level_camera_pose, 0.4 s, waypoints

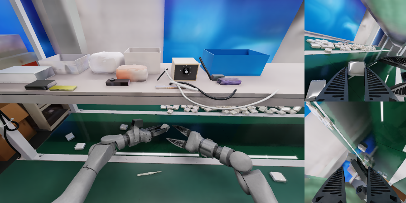R 111 540 502, -70 23 68, -42 64 -65, 70. L 61 566 565, 82 21 53, 57 -37 -73, 48. Base. Camera 658, 0 54 84, 100 1 0
R528635376430523568458564435070 L515642391582521553557463427048 B500500500

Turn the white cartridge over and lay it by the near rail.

R527633376429522567455559433071 L512637387586504551546447428042
